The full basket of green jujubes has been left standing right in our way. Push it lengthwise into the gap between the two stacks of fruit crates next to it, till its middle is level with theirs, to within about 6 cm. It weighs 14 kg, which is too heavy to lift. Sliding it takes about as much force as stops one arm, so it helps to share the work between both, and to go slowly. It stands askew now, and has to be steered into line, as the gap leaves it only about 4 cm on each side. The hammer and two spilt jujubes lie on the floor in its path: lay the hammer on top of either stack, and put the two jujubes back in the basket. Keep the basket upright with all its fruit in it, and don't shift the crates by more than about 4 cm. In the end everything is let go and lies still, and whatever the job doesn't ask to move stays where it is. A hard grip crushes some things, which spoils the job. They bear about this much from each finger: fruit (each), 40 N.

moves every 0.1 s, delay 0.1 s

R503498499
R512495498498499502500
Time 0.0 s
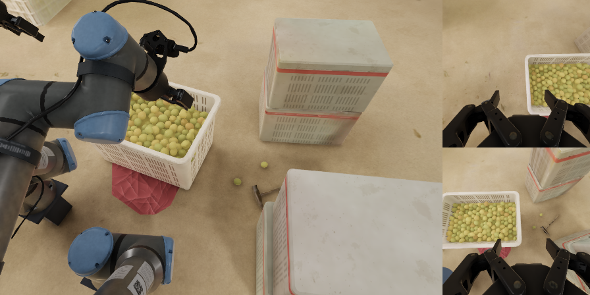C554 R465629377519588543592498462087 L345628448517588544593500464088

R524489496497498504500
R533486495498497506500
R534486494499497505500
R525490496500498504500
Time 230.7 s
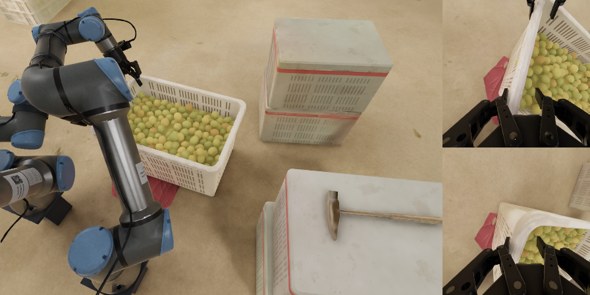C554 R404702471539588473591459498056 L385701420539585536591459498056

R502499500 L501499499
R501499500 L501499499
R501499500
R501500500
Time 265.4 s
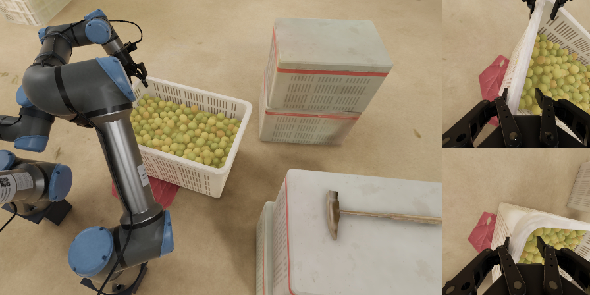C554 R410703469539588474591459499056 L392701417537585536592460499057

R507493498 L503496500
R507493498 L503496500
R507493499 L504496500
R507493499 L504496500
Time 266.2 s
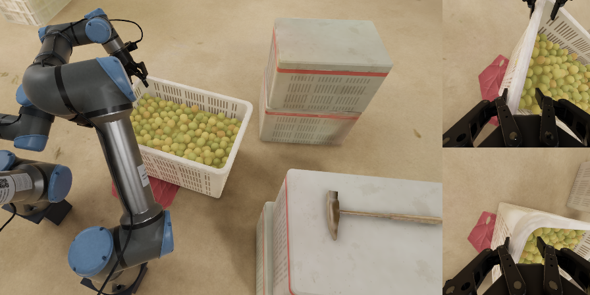C554 R411702468539588473591460499056 L392700417537585536592460499057

R507494499 L503498500
R507494499 L503498500
R507495498 L503498500
R507494498 L504498499
R507494498 L504498499
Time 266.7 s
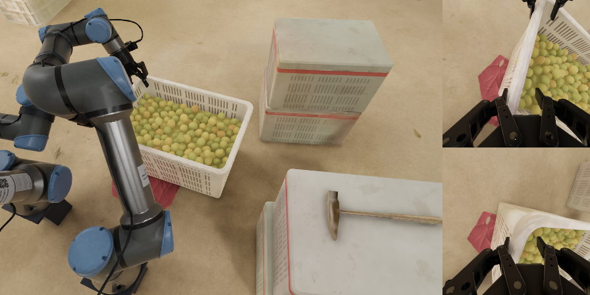C554 R411702468539588474591460499056 L392700417537585537592460499057

R508495498 L504498499
R508495498 L504498499
R508495498 L504498499
R508495498 L504498499
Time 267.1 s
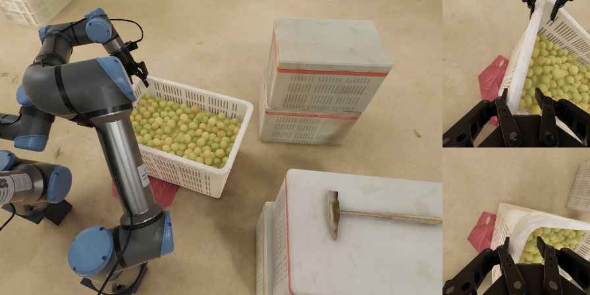C554 R411702468539588474592460499056 L392700417537585537592461499057

R508495498 L504498499
R508495498 L505498499
R508495498 L505498499
R508495498 L504498499
R500500500 L500500500500500500500
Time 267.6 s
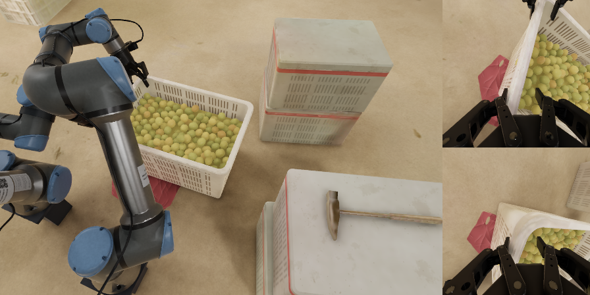C554 R411702469539588473592460499056 L393700417537586536592461499057

R500500500 L500500500500500500500
R497494501 L498499501
R496495501 L491502501
R496498501 L487502501
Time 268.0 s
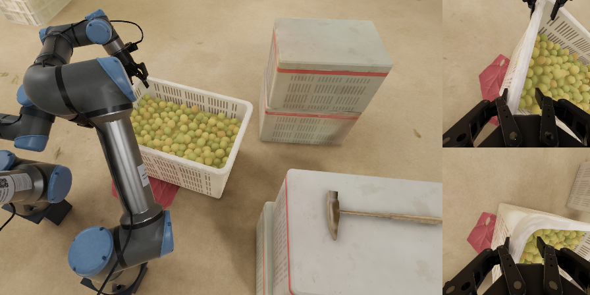C554 R411703469539588474591459499056 L391701417537586536592461500056

L491501500
L496501500
hold
hold
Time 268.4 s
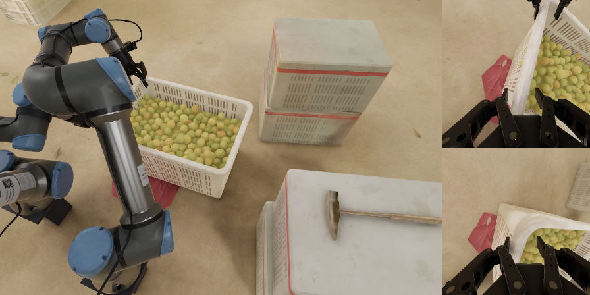C554 R410702469539588474591459499056 L389701417537586536592461500056

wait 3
R500500500500500501500 L502500500500500499500
R500499499 L503500500500500498500
L505500499
R501498499 L504500499
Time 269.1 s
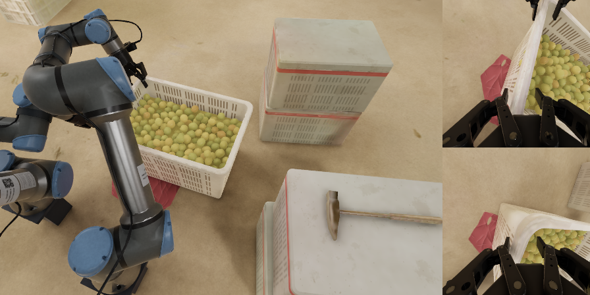C554 R410703469539588473592460499056 L389701417538585536592460499056

R501498499 L505500499
R501499499 L504500500
R501499499 L505499500
R501498499 L504499500
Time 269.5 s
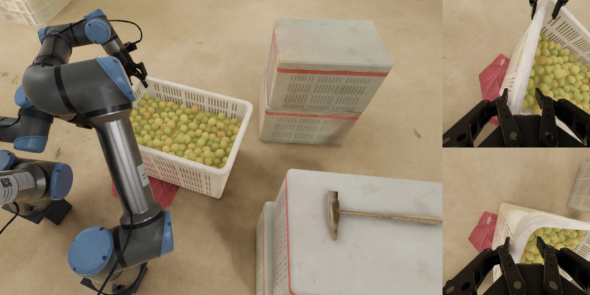C554 R410703468539588473592460499056 L391702417538585536591459500056

R502498498 L504499500
R503499499 L503499500
R503499499 L502498500
R504499499 L502497500
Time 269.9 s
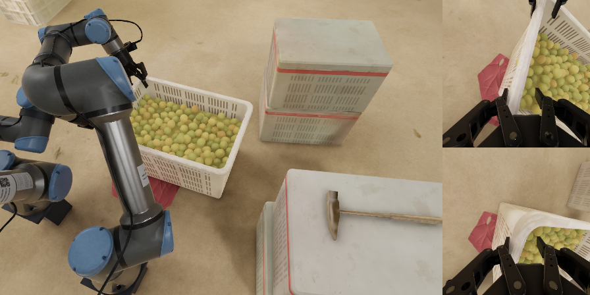C554 R410702468538588474592460499056 L392702417538585536591459500056

R505498499 L502497500
R506498499 L503498500
R506498499 L503497500
R507497499 L504497500
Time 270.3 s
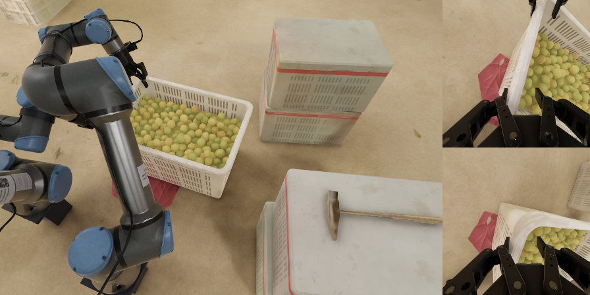C554 R410702468538589474592460499056 L392702417537585536592460500057

R507496499 L504496500
R507496499 L504496500
R507495498 L504495500
R508495498 L504495500
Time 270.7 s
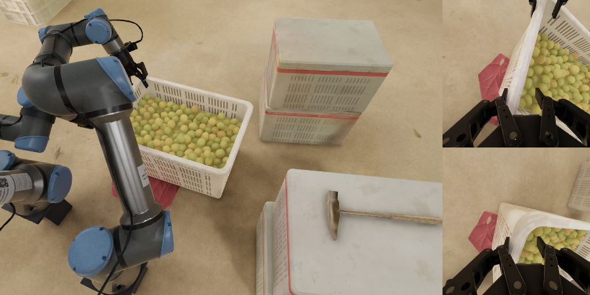C554 R410702468538589474592460499056 L392701417537586536592460500057

R508495498 L504495500
R508495499 L504495500
R508495499 L504494500
R508495498 L504494500
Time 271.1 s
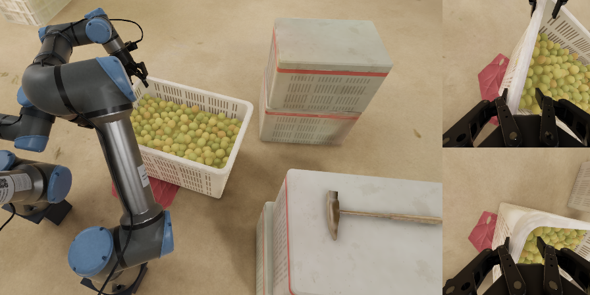C554 R411702468538589474592461499056 L393701416537586536592460500057

R508496499 L504495500
R508496499 L504496500
R508497499 L504496500
R508497499 L504497500
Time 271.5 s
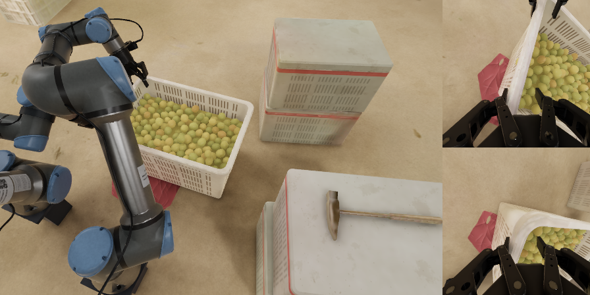C554 R411701468538589474592461499056 L393700416537586536592460500057

R508497499 L504497500
R508497499 L505497500
R508497499 L505497500
R508497499 L505497500
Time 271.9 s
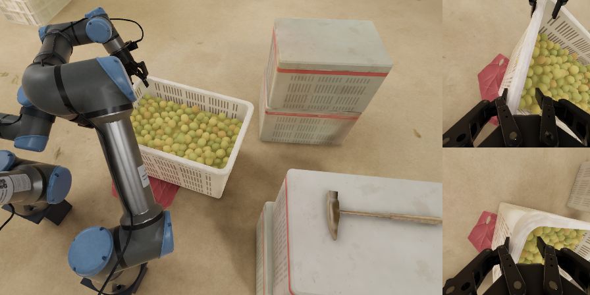C554 R411701468538589474592461499056 L393700416537586536592460500057

R500500500 L500500500500500500500
R500500500 L500500500
R497496499
R497499500 L500499499
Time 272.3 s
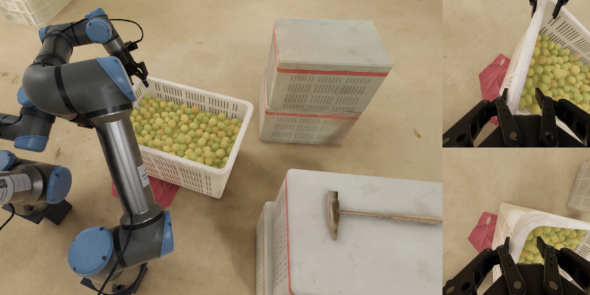C554 R411702468538589474592460499056 L392701417536586536592461501057

R493498499
R494501501
R495501500
R499502500
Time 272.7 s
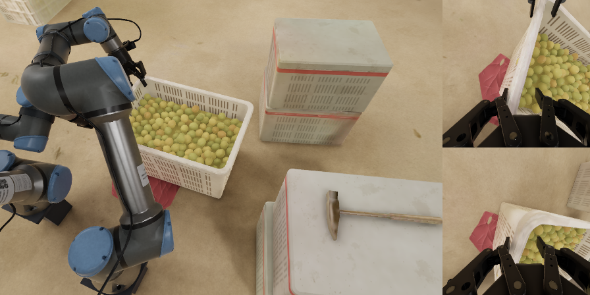C554 R409701469538589474592460499056 L392701416537586536592460500056

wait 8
R501500500 L500500501
R502501500 L500501501501501498500
R504502499 L500501502
R505502499 L500501502
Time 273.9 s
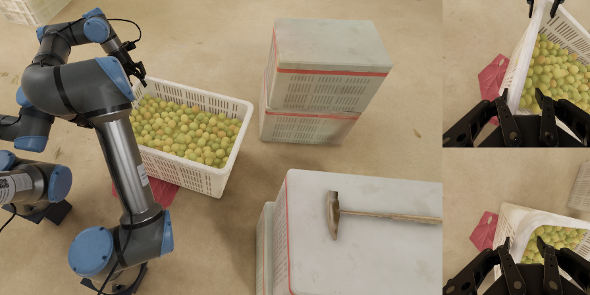C554 R409702468538588474592460499056 L392701417538585536591459499056

R505502499 L500501502
R505500500 L500501502
R505499500
R505497500 L501500501
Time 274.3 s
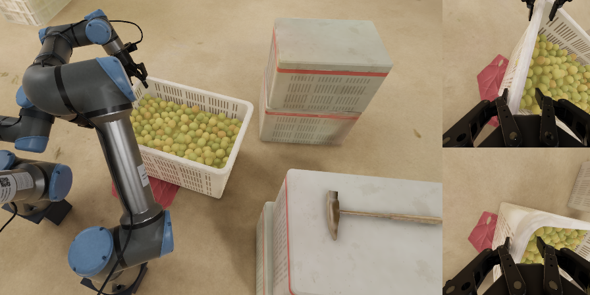C554 R410703468539588473592460499056 L392701417539585536591459499056

R504496500 L502499500
R504496500 L502499500
R505497499 L502498500
R506497499 L503498500
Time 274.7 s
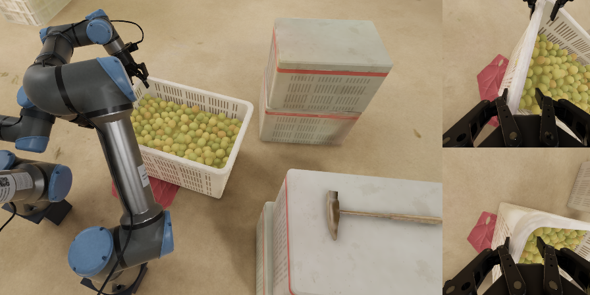C554 R411703468538588473592460499056 L393701417538585536591459499056

R506496499 L503497500
R506495499 L503497500
R506495499 L503496500
R506494499 L504496500
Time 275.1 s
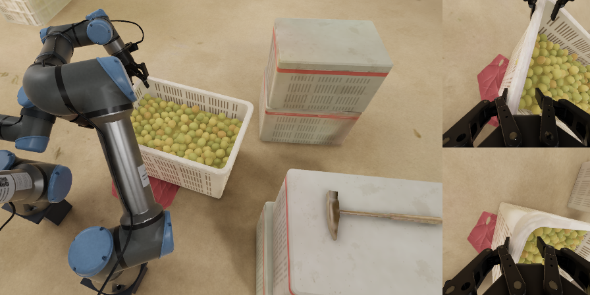C554 R411703468538589474592460499056 L393701417538585536591460500057

R507494499 L504495500
R507493499 L504495500
R508493499 L504494500
R508493500 L504494501
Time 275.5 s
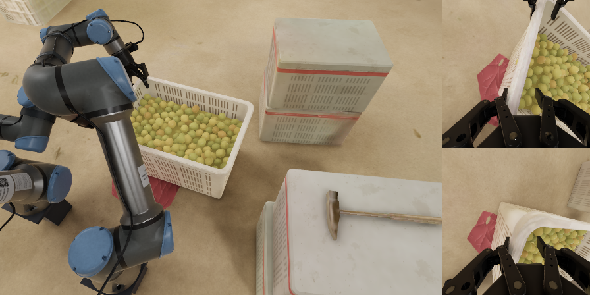C554 R411702468538589473592460499056 L393701417538585536592460500057

R508493500 L504494501
R508493500 L504494501
R507494500 L504495501
R507494500 L504495501
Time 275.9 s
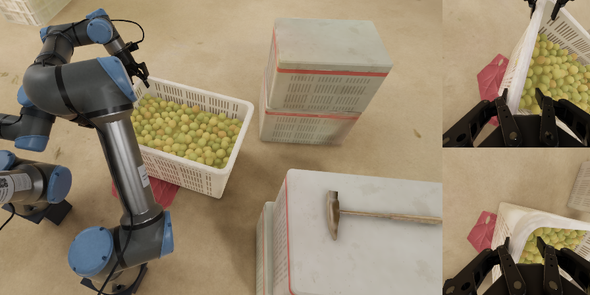C554 R412702468538589473592460499056 L393701417538585536591460500057

R507495500 L504496501
R508495499 L504496501
R508495499 L504496501
R508495499 L505496500
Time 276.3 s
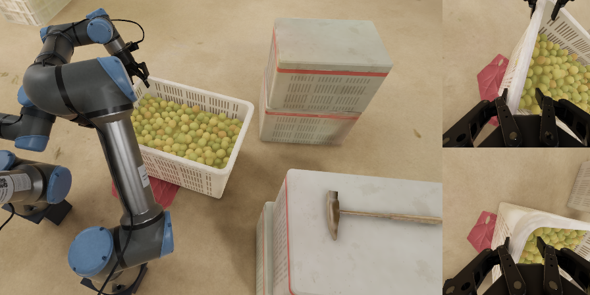C554 R412702468538589473592461499056 L393701417538585536592460500057

R508495499 L505496500
R508495499 L505496500
R508495499 L505496500
R508495499 L505496500
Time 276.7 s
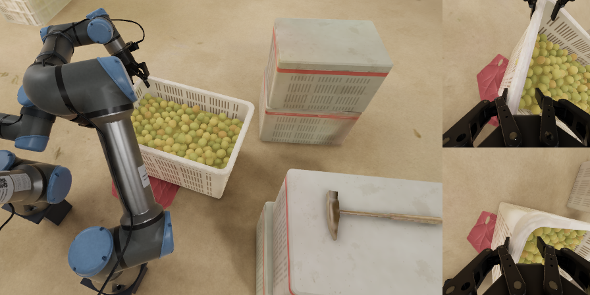C554 R412702468538589474592461499056 L394700417538585536592460500057

R508495499 L504496500
R508495499 L504497500
R508495499 L504497500
R508495499 L505497500
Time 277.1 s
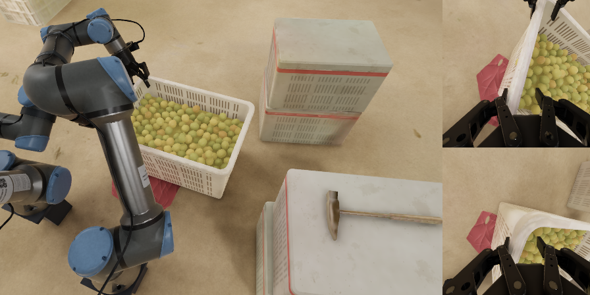C554 R412702468538589474592461499056 L394700417538585536592460500057

R508495499 L504497500
R508495499 L505497500
R507495499 L504497500
R508495499 L504497500
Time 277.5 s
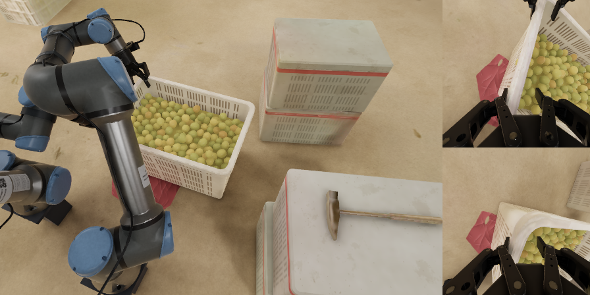C554 R413702468538589474592460499056 L394700417538585536592460500057

R507495499 L504497500
R508495499 L504497500
R508495499 L505497500
R508495499 L505497499
R508495498 L505497499
R508495498 L505497499
R508496499 L504497500
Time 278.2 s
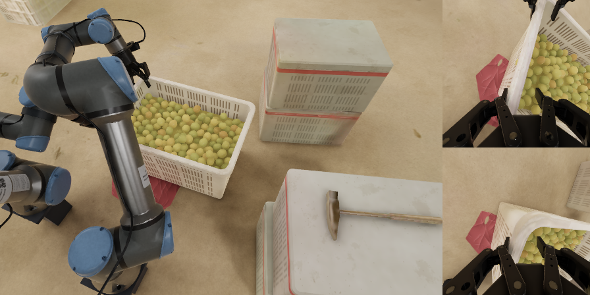C554 R413702468538589474592460499056 L395700417538585536592460500057

R508495499 L505497500
R507495499 L504497500
R508495499 L504496500
R507495499 L504496500
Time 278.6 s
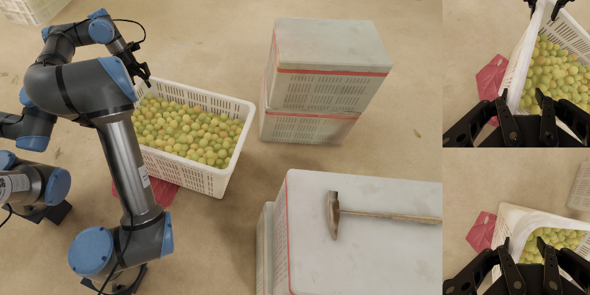C554 R413702468538589474592460499056 L395700417537585536592460500057

R508495499 L505497500
R508495499 L504497500
R508495499 L505497500
R507495499 L504497500
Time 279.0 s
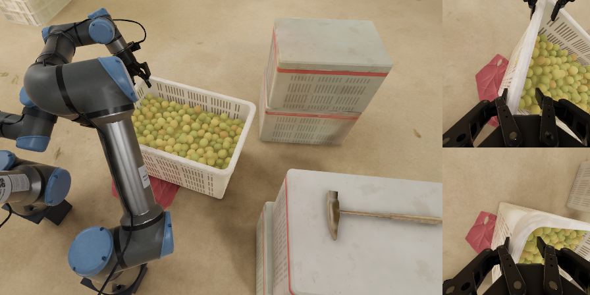C554 R414702468538589474592460499056 L395700417538585536592460500057

R508495499 L504497500
R508495499 L504497500
R508495499 L505497500
R508495499 L505497499
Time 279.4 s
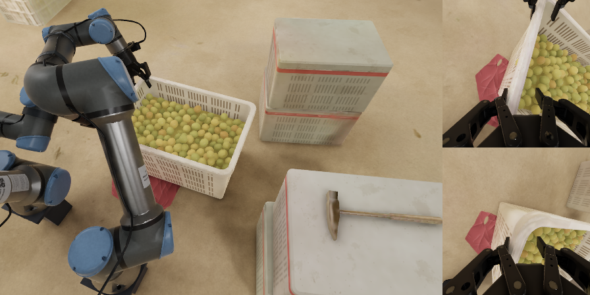C554 R414702468538589474592460499056 L395700417538585536592460500057

R508495498 L505497499
R507495499 L504497499
R507495499 L504497500
R507495499 L504497500
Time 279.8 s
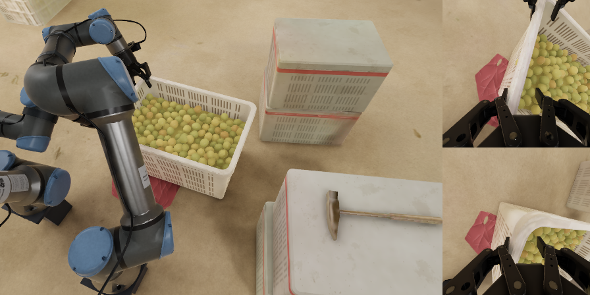C554 R414702468538589473592460499056 L396700417538585536592460500057

R507495499 L504497500
R507495499 L503497500
R507495499 L503497500
R507495499 L503497500
R507495499 L503497500
R507495499 L503497500
R507495499 L503497500
R507495499 L503497500
R507495499 L503497500
R507495499 L503497500
R507495499 L504497500
R507495499 L504497500
R507495499 L504497500
R507495499 L504497500
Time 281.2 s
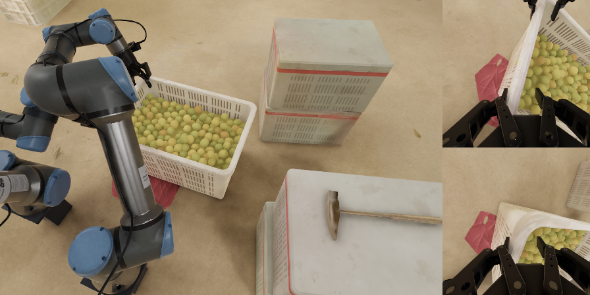C554 R414702467538589474592460499056 L396700417538585536592460500057

R508495499 L504497500
R508495499 L504497500
R508495499 L505497500
R508495499 L504497500
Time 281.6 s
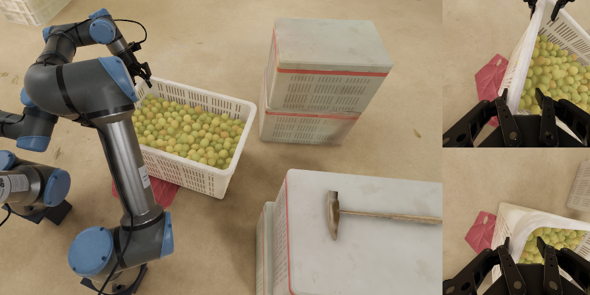C554 R414702468538589474592461499056 L396700417538585536592460500057

R508495499 L505497500
R508495499 L504497499
R508495498 L505497499
R508495499 L504497499
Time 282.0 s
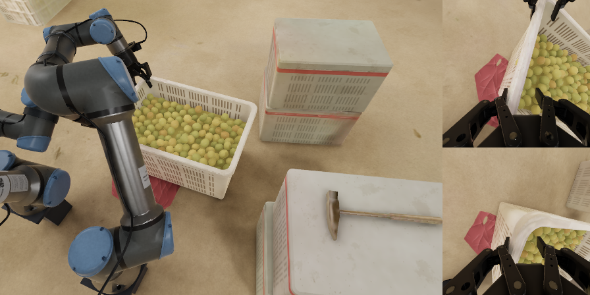C554 R415702467538589473592460499056 L396700417537585536592460500057

R508495499 L505497500
R508494499 L504497500
R508495499 L504497500
R507495499 L504497500
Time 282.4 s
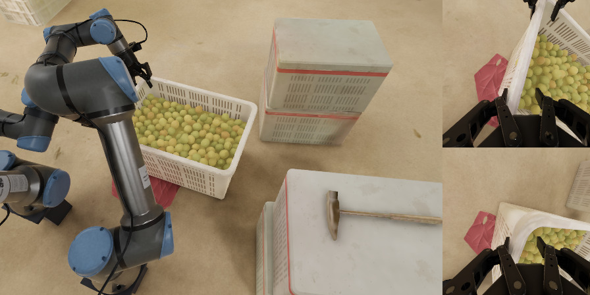C554 R415702467538589473592460499056 L396700416538585536592460500057

R507495499 L504497500
R508495499 L504497500
R508495498 L504497499
R508495498 L505497499
R508495499 L505497499
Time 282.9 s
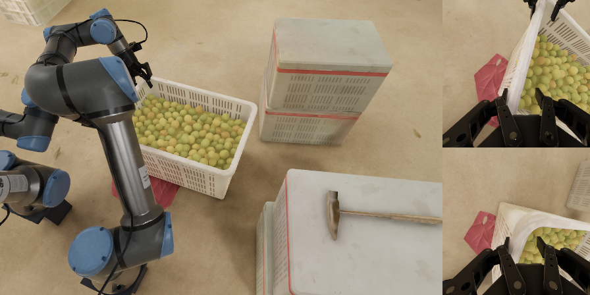C554 R415702467538589474592461499056 L397700416538585536592460500057

R508495499 L505497499
R500500500 L500500500500500500500
R500500500500500500500 L500500500
L498500500
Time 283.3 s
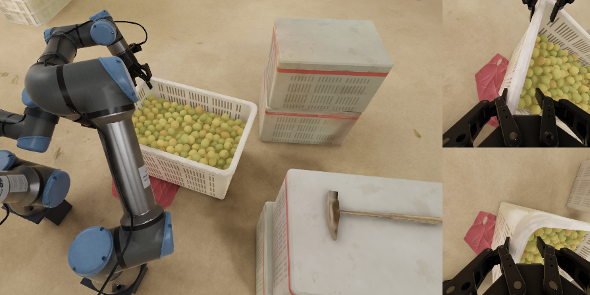C554 R415703467538588473592460499056 L396701416537586536592460500057

R499502500 L496499502
L495500502
L496500501
hold
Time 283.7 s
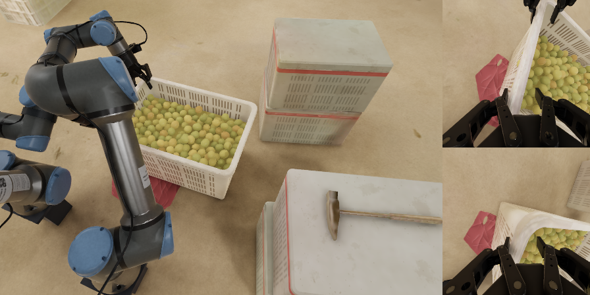C554 R415703467538588473592460500056 L395700417538585536591459500056

hold
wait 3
R500498501 L501501500
R500497501501499498500 L502502500
R501496501 L503503500
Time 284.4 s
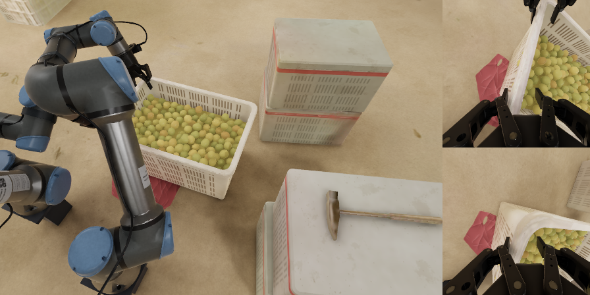C554 R415703467538588473592460500056 L395701417538585536591460500056

R501496501 L503504500
R502495501 L503502500
R503495501 L503500499
R504496500 L503498499
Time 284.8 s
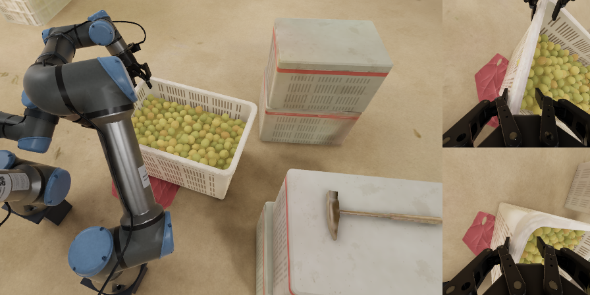C554 R415703467540588474591459500056 L396702417538585536591460500056

R504496500 L503498500
R505496500 L503498501
R506496500 L502498501
R507495499 L502497500
